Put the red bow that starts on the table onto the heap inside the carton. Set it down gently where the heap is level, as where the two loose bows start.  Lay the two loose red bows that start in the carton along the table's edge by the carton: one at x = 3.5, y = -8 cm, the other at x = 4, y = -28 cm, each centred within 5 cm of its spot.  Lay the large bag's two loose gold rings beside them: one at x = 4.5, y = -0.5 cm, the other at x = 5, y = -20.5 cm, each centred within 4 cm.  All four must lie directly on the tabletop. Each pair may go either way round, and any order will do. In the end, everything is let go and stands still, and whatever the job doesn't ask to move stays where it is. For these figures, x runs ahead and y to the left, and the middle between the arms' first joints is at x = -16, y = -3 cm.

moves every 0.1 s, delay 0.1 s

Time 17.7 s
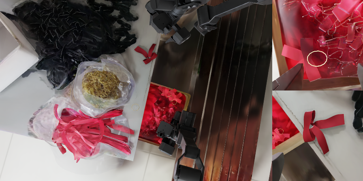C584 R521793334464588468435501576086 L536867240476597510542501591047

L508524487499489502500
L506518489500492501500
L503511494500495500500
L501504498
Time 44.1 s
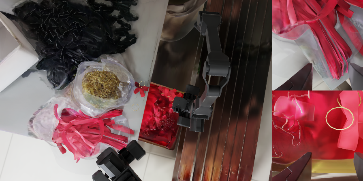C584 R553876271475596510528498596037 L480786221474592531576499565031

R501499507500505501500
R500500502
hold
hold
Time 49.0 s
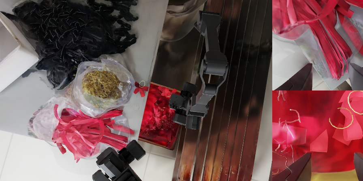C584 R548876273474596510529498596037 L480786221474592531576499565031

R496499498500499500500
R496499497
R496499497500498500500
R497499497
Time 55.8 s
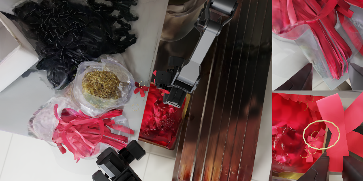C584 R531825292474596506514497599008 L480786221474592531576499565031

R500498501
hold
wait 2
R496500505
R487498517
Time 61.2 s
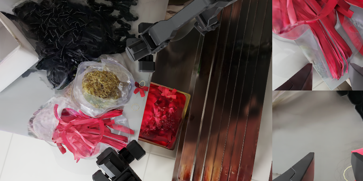C584 R503815320475597501499498600032 L480786221474592531576499565031

R462485476500489499500
R462486476500488499500
R462489477500488499500
R463491477500488499500
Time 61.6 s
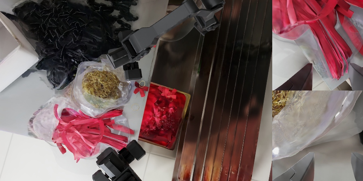C584 R488809310477597497483498598032 L480786221474592531576499565031

R465493479500488499500
R468496481500489500500
R471498484500490500500
R475500485500491500500
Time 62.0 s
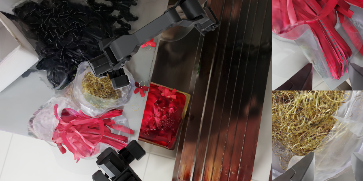C584 R474807302478597494467499594032 L480786221474592531576499565031

R480500488500492500500
R484501491500493500500
R488502493500495499500
R493501496
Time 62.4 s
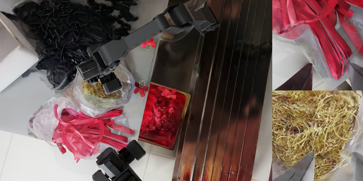C584 R466807298479597492458499591032 L480786221474592531576499565031

R497501498
hold
hold
hold
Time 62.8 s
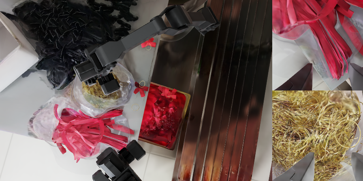C584 R465808297480598491456499590032 L480786221474592531576499565031

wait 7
R496502500500500501481
R493505498500500501481
R491507497500500500493
R491507497500501500507
R492508498
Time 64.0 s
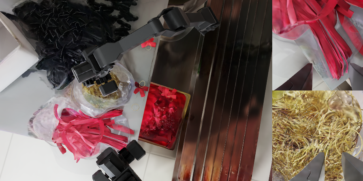C584 R462810296480598491456499590014 L480786221474592531576499565031

R493509499
R495508499
R498508498
R499507499
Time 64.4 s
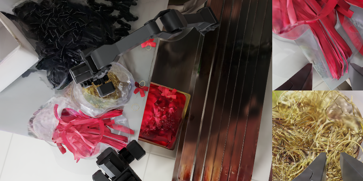C584 R460813295480597491457499590012 L480786221474592531576499565031

R500508500
R500505501
R501504500
R501504500
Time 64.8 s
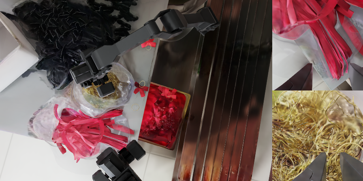C584 R460814295479597491457499590012 L480786221474592531576499565031

R501503500
R501503500500500499487
R501503500500500499487
R500504502
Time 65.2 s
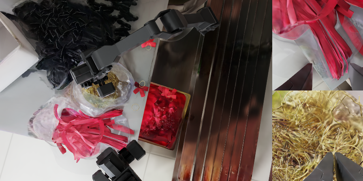C584 R460814295479597490457500590001 L480786221474592531576499565031

R500502502
hold
hold
R502497501
R504492502
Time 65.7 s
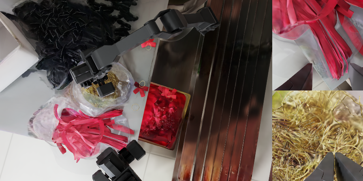C584 R460814295479597490457500590001 L480786221474592531576499565031

R505488502
R504485502
R504483501
R503488500
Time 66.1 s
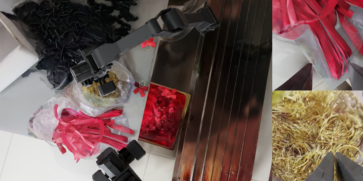C584 R462811296480598491457499590000 L480786221474592531576499565031

R501494500
R500496500
R500497500
R499497499
R500498499
R500497499
hold
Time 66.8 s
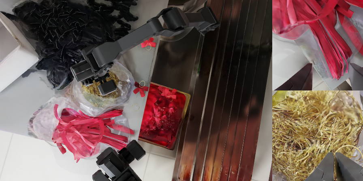C584 R462809297480598491457499590000 L480786221474592531576499565031

hold
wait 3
R502500500
R507500501
R514498502500499500500
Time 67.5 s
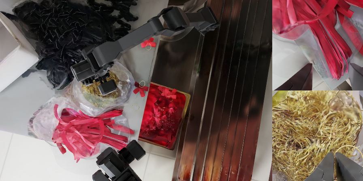C584 R463808297480597491457499590000 L480786221474592531576499565031

R520498503
R526500505500498500500
R532502508
R537504511501498500500
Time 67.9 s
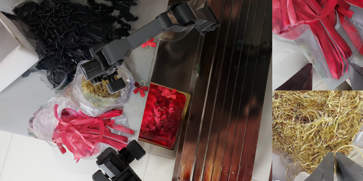C584 R471808298480597490455500589000 L480786221474592531576499565031

R540505512500498500500
R543508514500498500500
R544511515500498500500
R542513516500498500500
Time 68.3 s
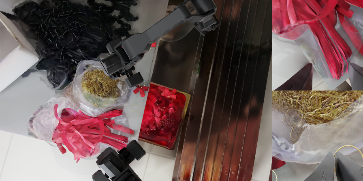C584 R488810303480597490453499588001 L480786221474592531576499565031

R540514515
R535514515500498500500
R530513513
R522511511
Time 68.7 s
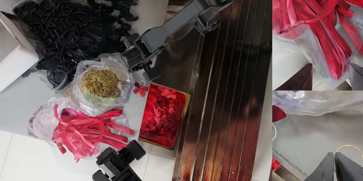C584 R503815309480597489451499587001 L480786221474592531576499565031

R513506506
R506503503
R501500500
hold
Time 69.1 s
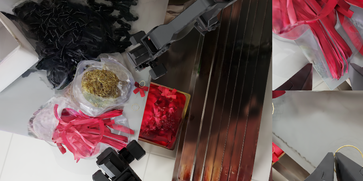C584 R507817312480597489450499587001 L480786221474592531576499565031

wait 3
R500504500
R500509501
R500511501
R501511500
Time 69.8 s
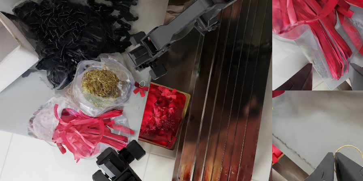C584 R507819311480597489450499587001 L480786221474592531576499565031

R500511500
R501511500
R500511501
R500511500
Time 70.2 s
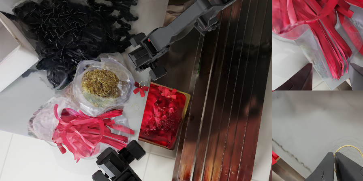C584 R508823312480597489450499587001 L480786221474592531576499565031

R500511501
R501510500
R501507501
R501506500
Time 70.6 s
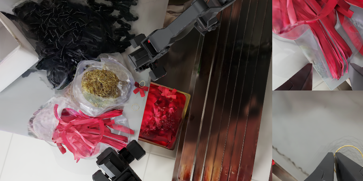C584 R508827312480597489450499587001 L480786221474592531576499565031

R500506500
R500506500
R500504500
hold
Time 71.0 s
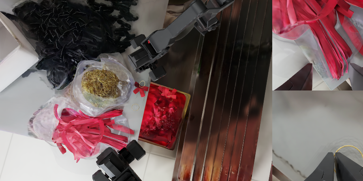C584 R508829312480597489450499587000 L480786221474592531576499565031

R500500501500500500514
R501500500500499500514
R500500500500500500513
hold
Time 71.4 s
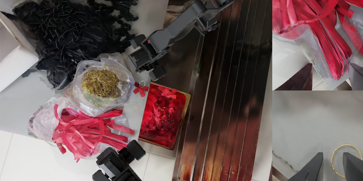C584 R508829312480597489450499587016 L480786221474592531576499565031

hold
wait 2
R500496500
R500492500
R500489499500499500505
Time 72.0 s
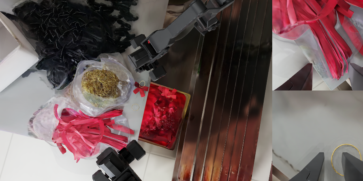C584 R508828312480597489450499587016 L480786221474592531576499565031

R500489499500499500505
R499489500500500500529
R499489500500500500525
R500494500500500500513
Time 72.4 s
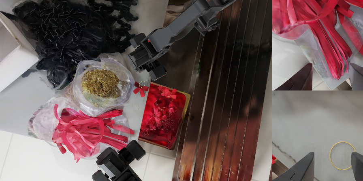C584 R508824312480597489450499587040 L480786221474592531576499565031

R500498499
hold
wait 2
R502493502
R509479506
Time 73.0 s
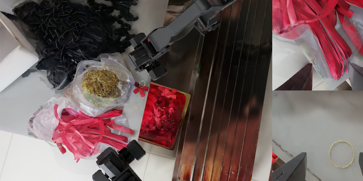C584 R508823312480597489450499587046 L480786221474592531576499565031

R516464510
R523457515
R524460516
R519473512
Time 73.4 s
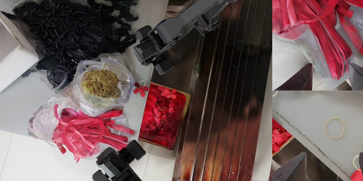C584 R514809316480597489450499587046 L480786221474592531576499565031

R509489505
R502497501
hold
hold
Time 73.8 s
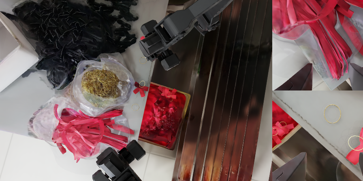C584 R518804318480597489450499586046 L480786221474592531576499565031

hold
hold
hold
hold
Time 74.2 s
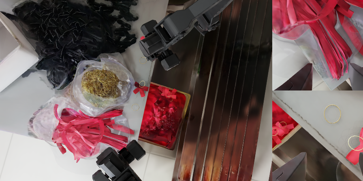C584 R518804318480597489450499586046 L480786221474592531576499565031

hold
hold
hold
hold
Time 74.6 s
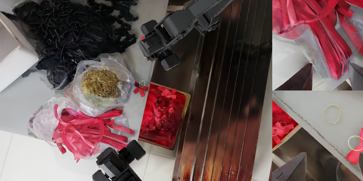C584 R518804318480597489450499586046 L480786221474592531576499565031

hold
hold
hold
hold
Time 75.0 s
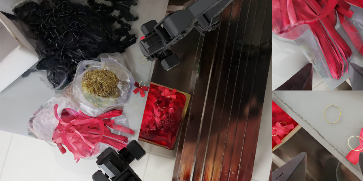C584 R518804318480597489450499586046 L480786221474592531576499565031

done
